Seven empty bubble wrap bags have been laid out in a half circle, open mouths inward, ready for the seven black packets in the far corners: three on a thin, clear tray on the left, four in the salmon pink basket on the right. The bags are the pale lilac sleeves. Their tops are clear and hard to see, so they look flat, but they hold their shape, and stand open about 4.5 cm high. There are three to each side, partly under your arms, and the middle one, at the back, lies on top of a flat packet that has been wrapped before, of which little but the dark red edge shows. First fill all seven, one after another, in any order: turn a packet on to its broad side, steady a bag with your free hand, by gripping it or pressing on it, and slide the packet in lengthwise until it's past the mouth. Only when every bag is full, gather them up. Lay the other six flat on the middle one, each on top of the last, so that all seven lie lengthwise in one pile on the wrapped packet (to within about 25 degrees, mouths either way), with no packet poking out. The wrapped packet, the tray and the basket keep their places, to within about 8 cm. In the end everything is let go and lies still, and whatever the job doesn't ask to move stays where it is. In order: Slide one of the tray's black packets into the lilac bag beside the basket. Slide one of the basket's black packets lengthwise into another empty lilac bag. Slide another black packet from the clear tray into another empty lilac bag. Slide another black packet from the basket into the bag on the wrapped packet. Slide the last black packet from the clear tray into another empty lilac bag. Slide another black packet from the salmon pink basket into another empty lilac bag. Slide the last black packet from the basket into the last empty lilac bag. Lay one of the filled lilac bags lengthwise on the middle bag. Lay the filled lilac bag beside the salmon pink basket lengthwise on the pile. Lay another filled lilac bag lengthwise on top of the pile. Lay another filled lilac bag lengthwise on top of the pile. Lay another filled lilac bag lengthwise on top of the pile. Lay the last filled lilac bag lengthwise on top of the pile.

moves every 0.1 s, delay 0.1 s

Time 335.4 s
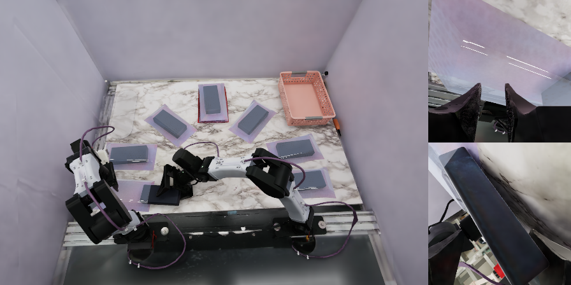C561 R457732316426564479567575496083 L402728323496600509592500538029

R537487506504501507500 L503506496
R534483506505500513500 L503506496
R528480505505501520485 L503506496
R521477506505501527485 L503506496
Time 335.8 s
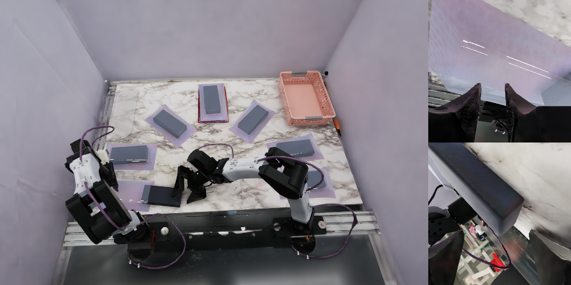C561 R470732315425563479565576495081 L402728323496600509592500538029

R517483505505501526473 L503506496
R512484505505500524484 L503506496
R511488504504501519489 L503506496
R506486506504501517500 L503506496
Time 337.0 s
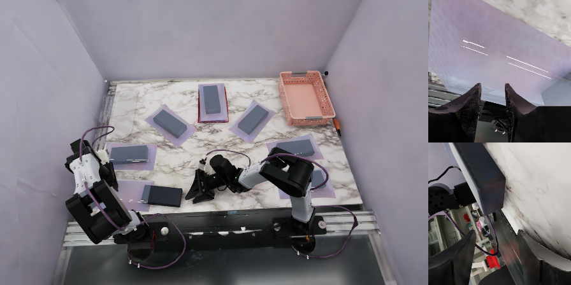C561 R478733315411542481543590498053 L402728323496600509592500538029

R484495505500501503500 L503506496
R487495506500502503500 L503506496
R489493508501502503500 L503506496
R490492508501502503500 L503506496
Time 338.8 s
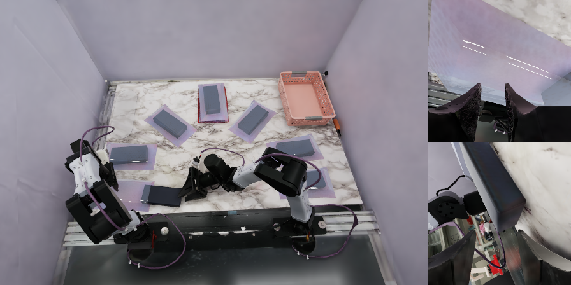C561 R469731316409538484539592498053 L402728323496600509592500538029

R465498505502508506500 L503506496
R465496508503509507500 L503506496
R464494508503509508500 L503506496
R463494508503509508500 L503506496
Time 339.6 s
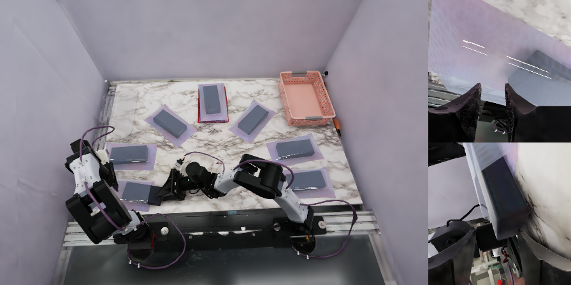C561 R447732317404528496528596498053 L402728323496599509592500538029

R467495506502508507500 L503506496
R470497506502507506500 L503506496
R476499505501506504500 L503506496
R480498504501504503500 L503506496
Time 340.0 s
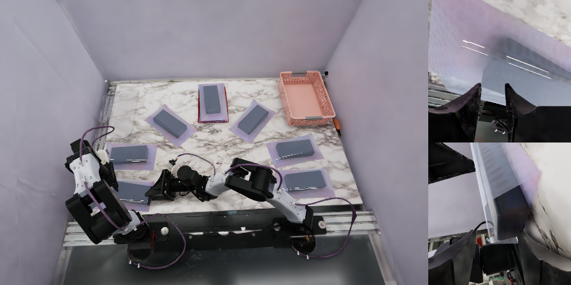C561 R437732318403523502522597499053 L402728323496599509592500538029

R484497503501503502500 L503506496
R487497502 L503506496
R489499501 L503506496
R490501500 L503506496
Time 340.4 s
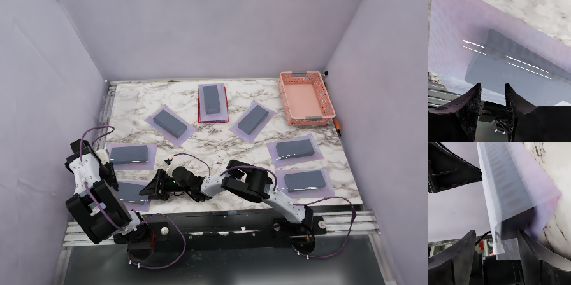C561 R432730319402519505519598500053 L402728323496599509592500538029

R490503500500500499500 L503506496
R491505499 L503506496
R494506499 L503506496
R497507499 L503506496
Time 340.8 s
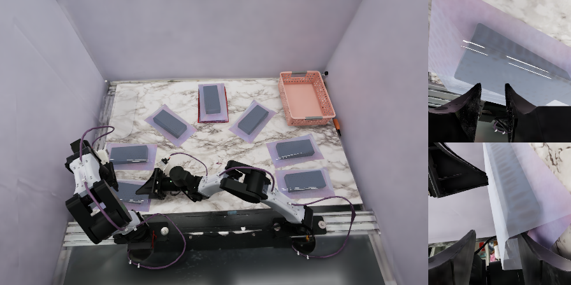C561 R429729319402517505517599500053 L402728323496599509592500538029

R498507498499500497500 L503506496
R498507498499500497500 L503506496
R499507498 L503506496
R499507498 L504506496
R499507498 L504506496
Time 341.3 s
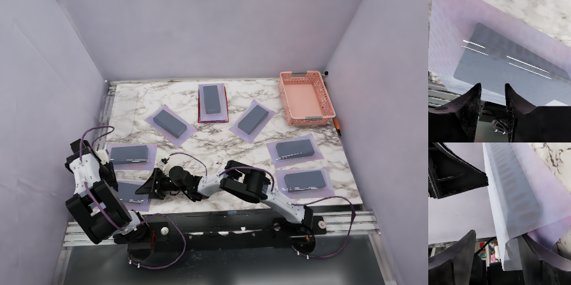C561 R429729319402517505517598500053 L402728323496599509592500538029

R499507498 L504506496
R499507498 L503483497
R499507498 L502460498499500499500
R499507498 L503437503503500501500
R501507498 L503421508508501503500
R501504500 L510423511514502504500
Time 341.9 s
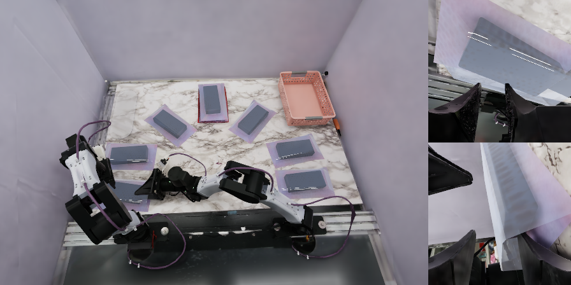C561 R428730319402519505519598499053 L401718324494599511592501538029

R501501501 L518431512518503503500
R501500502 L523442516520504502500
R501499502 L524447520523505502500
R501499502 L522448525525505503500
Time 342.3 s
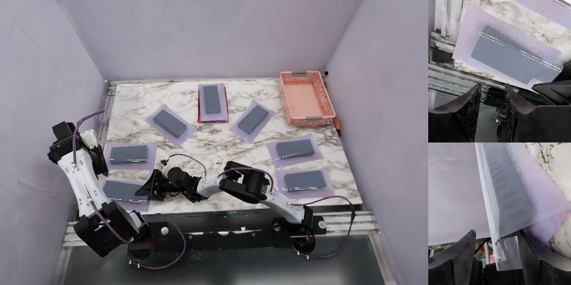C561 R428731318402520505520598499053 L402699329487595529593502537029

L520447527526505504500
L518445530528505505500
L516443533530505506500
L515441535531505507500
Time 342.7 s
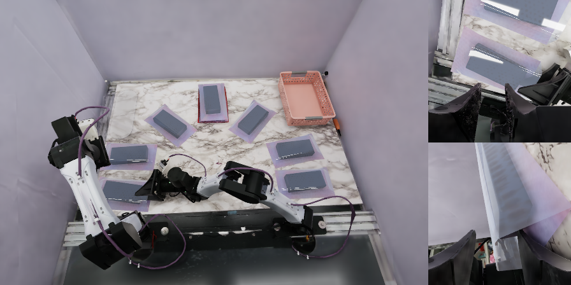C561 R428731318402520505520598499053 L406687334484586548594500533029

L514439536532505507500
L514437537533505508500
L513435537534504508500
L513433536535504508500
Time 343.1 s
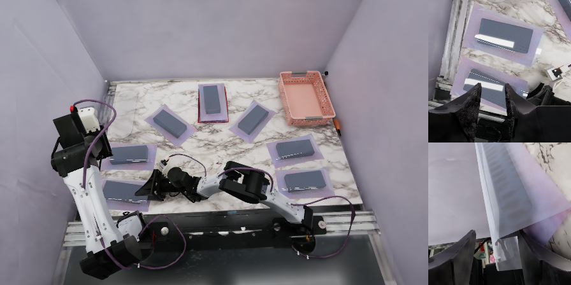C561 R428731318402520505520598499053 L410675342481571568596499528029

L511430535535503509500
L509428534535503509500
L509427533535502510500
L506441525528501507500
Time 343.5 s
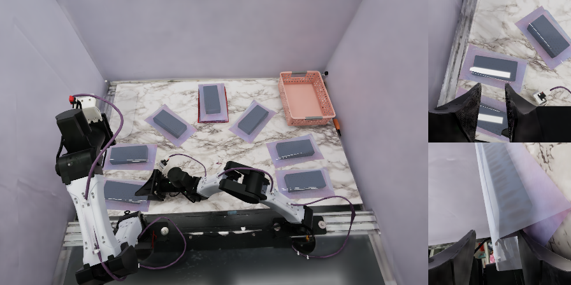C561 R428731318402520505520598499053 L415662351481550584597499522029

L503454516521500505500
L499468508514499503500
L498476505510498502500
L499479503509499501500
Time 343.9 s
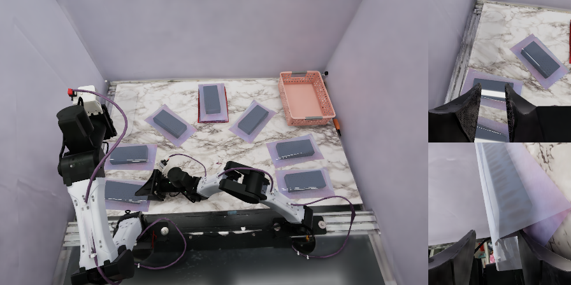C561 R428731318402520505520598499053 L416654356481537591598500520029

L500480503508499501500
L501482502507500501500
L501486500505500501500
L501489500504500501500
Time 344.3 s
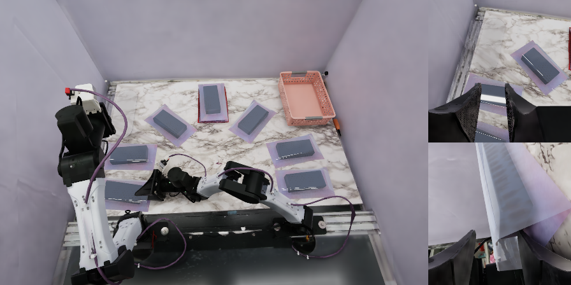C561 R428731318402520505520598499053 L416651357480533592598500522029

L502493500
L501497500
hold
hold
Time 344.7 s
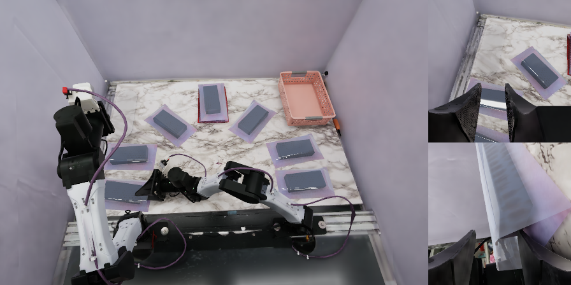C561 R429731318402520505520598499053 L415649356479529593598500522029

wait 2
R500498500500499503500
R499497501500499505500
R499496501500498508500
R499499501500498508500
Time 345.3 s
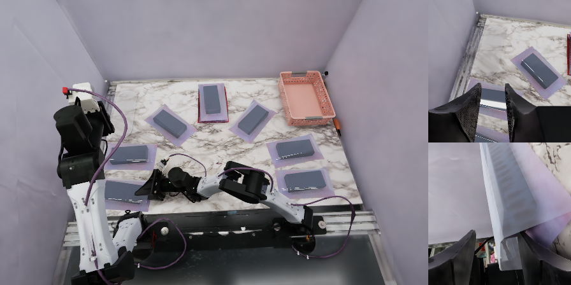C561 R428729318402517505517599500053 L416649356479529593598500522029

R500503501499498506500
R500504501498498504500
R500502502498499502460
R500502502498499501460
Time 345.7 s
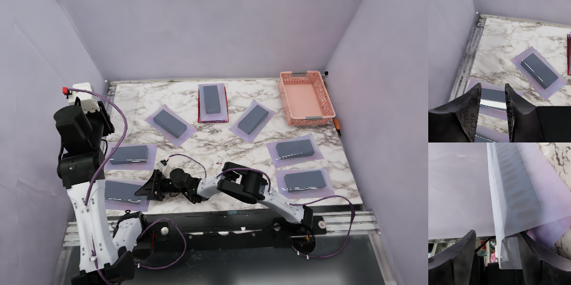C561 R428729318401511504512599502048 L416649356479529593598500522029

R500502502498499501460
R500503502498499500486
R500501503498499501492
R500507502
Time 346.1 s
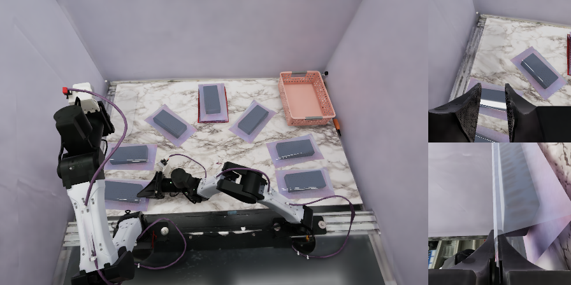C561 R428728318400508503508600500003 L416649356479529593598500522029

R500507501
R499507500500500497500
R499507500500501497499
R499507500500501497499
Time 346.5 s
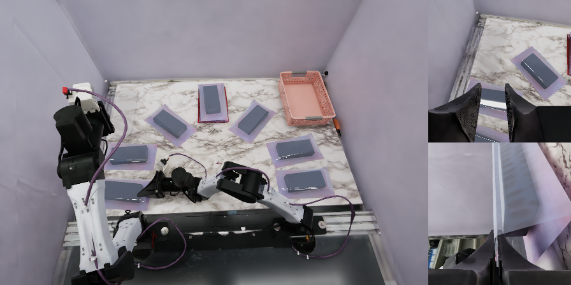C561 R428728318400508503508600500002 L416649356479529593598500522029

R502489506500501503499
R505472512501501510499
R506454516501501513499
R507438521501501516499
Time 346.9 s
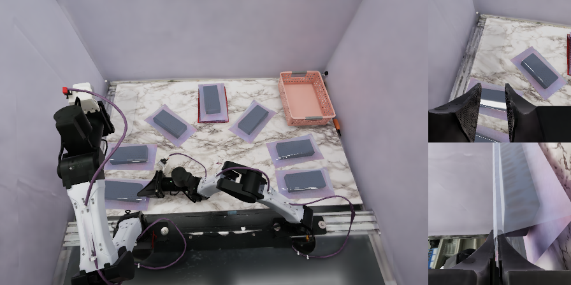C561 R428727319400507502507600500002 L416649356479529593598500522029

R506423521502501516499
R504425514502501515499
R502427508503501515499
R501413504504499516499
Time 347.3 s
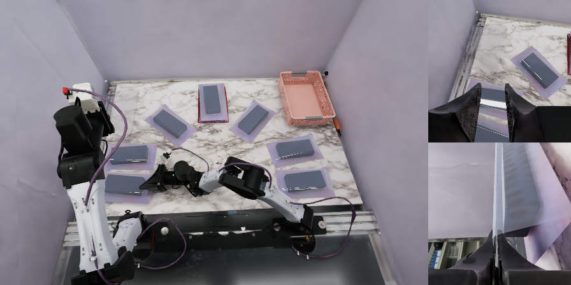C561 R430725325400507504507600498002 L416649356479530593598500522029

R500418501504499516499
R500421501504499516499
R500424501505499517499
R500413501505499517499
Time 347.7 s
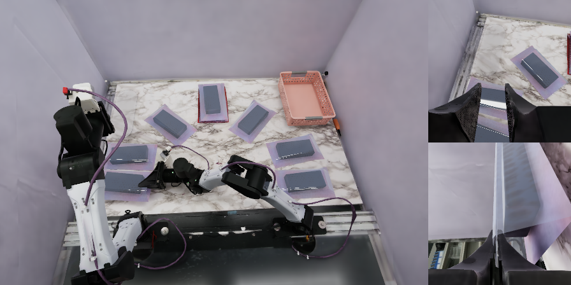C561 R430721326400507504507600497002 L416649356479530593598500522029

R500415501505499517499
R500414501505499517499
R500416500506499519499
R501423500505500518499
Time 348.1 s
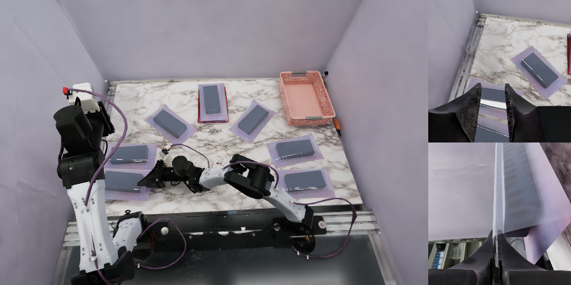C561 R430718326400508504508600496002 L416649356479530593598500522029

R501412500505500518499
R501414500505500517499
R501416500505500517499
R501428500505500516499
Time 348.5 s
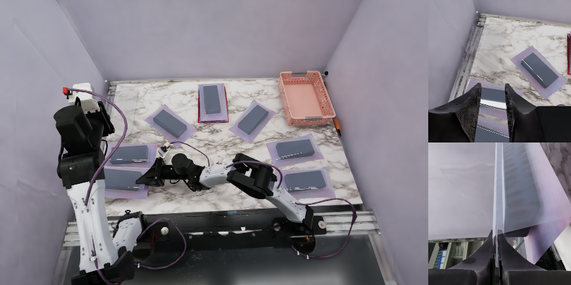C561 R429711326400505504505600497002 L416649356479530593598500522029

R502444499504499514499
R503455499504499512499
R503456499504500511499
R503457499504500511499
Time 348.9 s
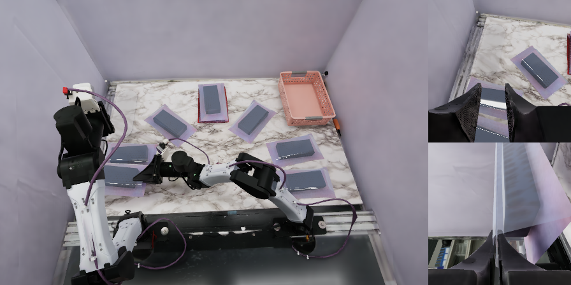C561 R429705326400502504502600498002 L416649356479530593598500522029

R502459500504500511499
R502469500503500509499
R501485500502500506499
hold
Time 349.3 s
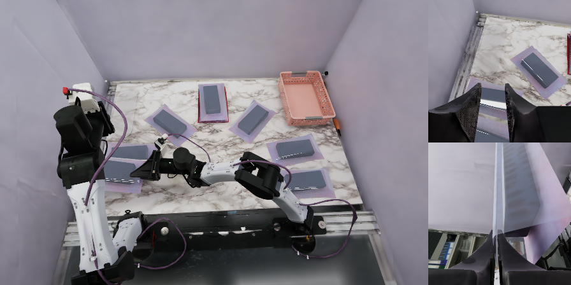C561 R430694326400492503492600501002 L416649356479530593598500522029

R499509501
R499512501499500497499
R499512501499500497499
R499512501499500497499
R499512500499500497499
R499512500499500497499
R499512500499500497499
R499511500499500497499
R499511500499500497499
R499511500499500497499
R499510500
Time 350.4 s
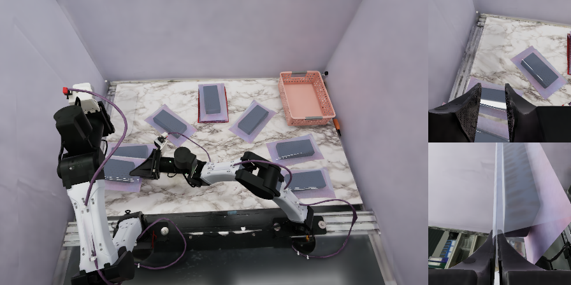C561 R430692326401490503490599502002 L416649356479530593598500522029

R499509500
R499508500
R499505500
hold
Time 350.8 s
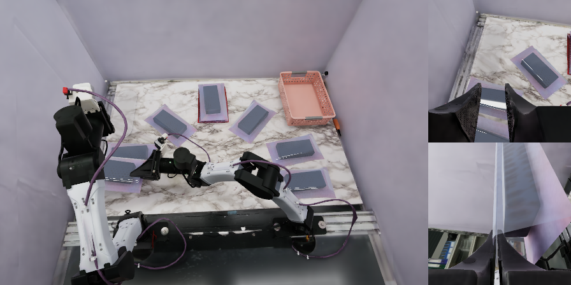C561 R430694327400492503492600501002 L416649356479530593598500522029

hold
R500497500
R500497500
R510497511500506501499
R520497523500511501499
R528497533501516501499
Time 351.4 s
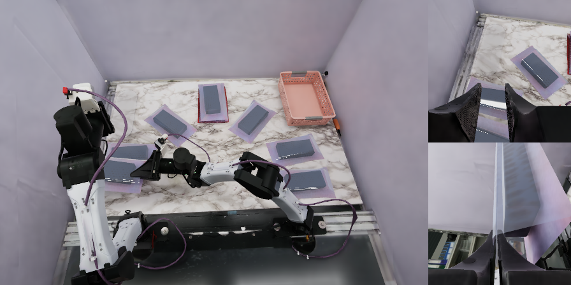C561 R430696327400493504493600500002 L416649356479530593598500522029

R534489541502519503499
R536470544504521507499
R535455542507521510499
R535451540508521511499
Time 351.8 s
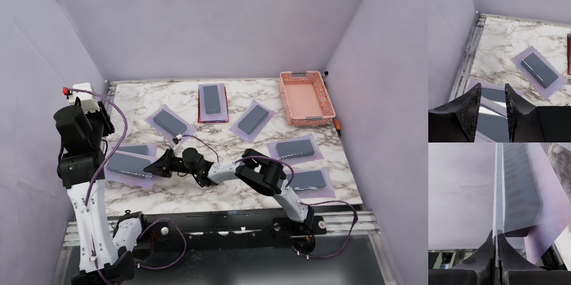C561 R437707336402503517502600496002 L416649356479530593598500522029

R536455539508521510499
R536463538507520509499
R537469539507521507499
R537471540507521506499
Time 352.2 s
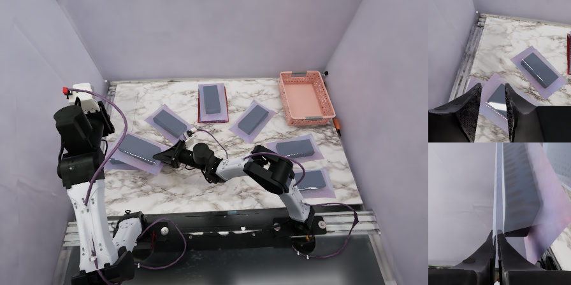C561 R447702349407499537498600499002 L416649356479530593598500522029

R537470538507521506499
R538467538508521506499
R539466539508521507499
R538467538508521506499
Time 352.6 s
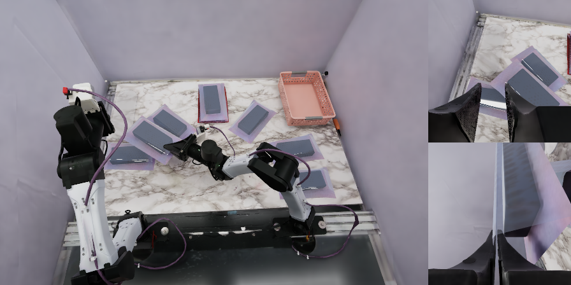C561 R456702361415499553499600500002 L416649356479530593598500522029

R539468538508521506499
R540470538507521505499
R539470535507520505499
R540470536507521505499
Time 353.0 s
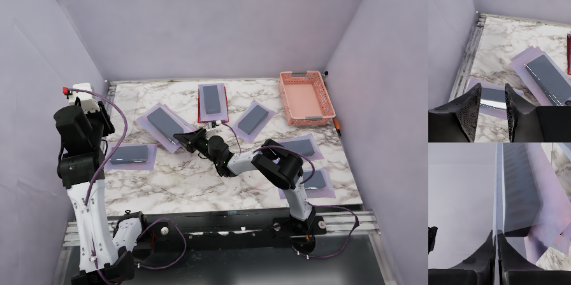C561 R465702372426498568499600502002 L416649356479530593598500522029

R540470536507521505499
R540471535507521504499
R541472535507521504499
R541473536507521503499
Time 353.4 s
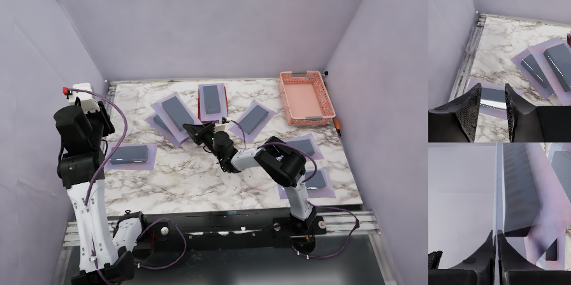C561 R475701384440497580499600503002 L416649356479530593598500522029

R540473534507521503499
R540474535507521503499
R540474536507521503499
R538473536507520503499
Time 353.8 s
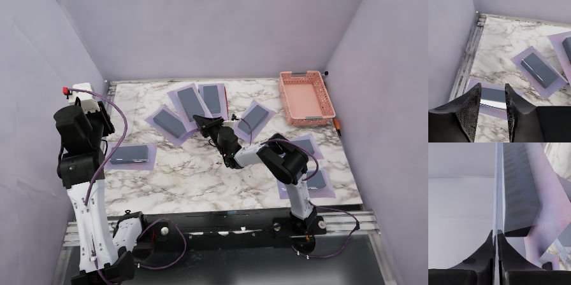C561 R485700394456496589500600505002 L416649356479530593598500522029

R537474538507521503499
R535477539506521503499
R532484536505520502499
R525492527504515501499
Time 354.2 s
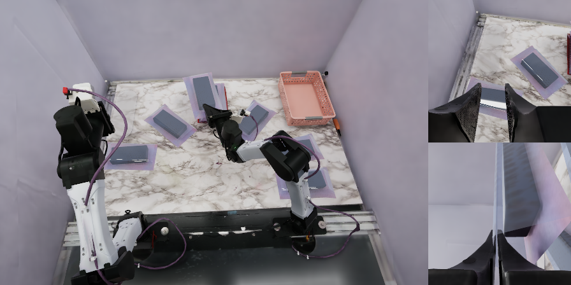C561 R495696406473492596499600508002 L416649356479530593598500522029

R518504521502511499499
R511508516501507499499
R506508515501505499499
R505506513502504500499
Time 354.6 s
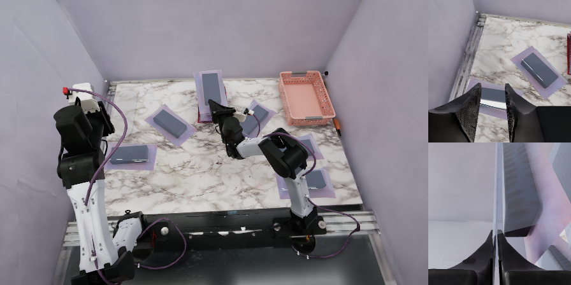C561 R500699412483493598500600508002 L416649356479530593598500522029

R505502512502504500499
R505500510502503501499
R505497509502503501499
R504497508503503501499
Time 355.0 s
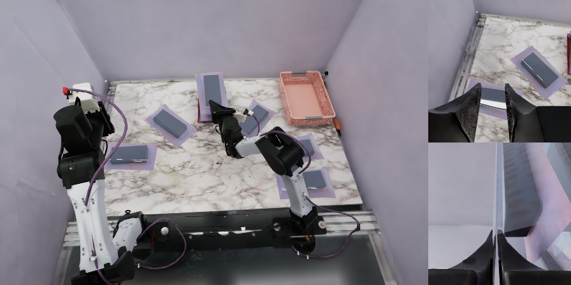C561 R501703415485494599502600506002 L416649356479530593598500522029

R504498509502503501499
R503499508502503501499
R504497507502503501499
R503494505503502502499
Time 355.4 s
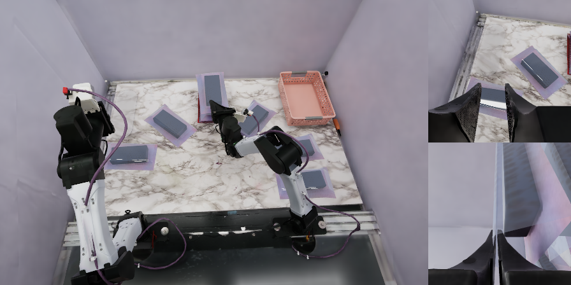C561 R501705416486495599502600506002 L416649356479530593598500522029

R503492504503502502499
R503491504503502502499
R502490503503502502499
R503490503503502502499
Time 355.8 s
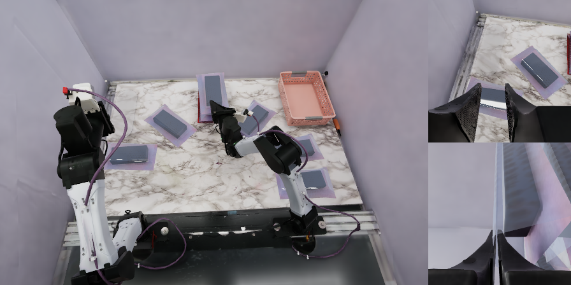C561 R501706416486495599502600506002 L416649356479530593598500522029

R502491503503502502499
R502494502
R501498501
hold
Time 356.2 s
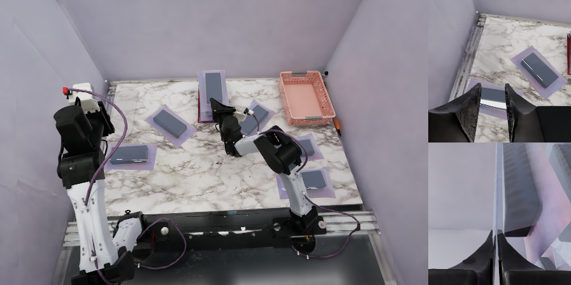C561 R502703417488492599500600508002 L416649356479530593598500522029

R500502500
R500502500
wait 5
R499509500498499499499
R499516501497499499499
R499523502495499499499
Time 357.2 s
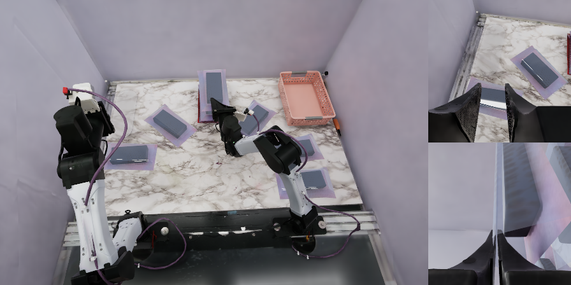C561 R502703418488491599500600509002 L416649356479530593598500522029

R498527503495499499499
R498521502495499500499
R497513502496499501499
R497506501496499502499
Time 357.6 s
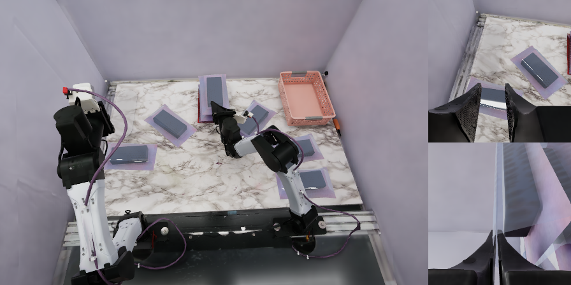C561 R503710418489495599503600505002 L416649356479530593598500522029

R497505502495499501499
R498507502494499501499
R498506501494499501530
R498506500495499501530
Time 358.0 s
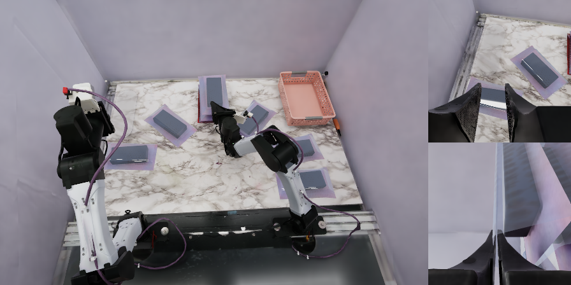C561 R502710419489497599502600503004 L416649356479530593598500522029

R498505500495499500526
R498510499494499498500
R499511498494499498500
R499512498494499498500
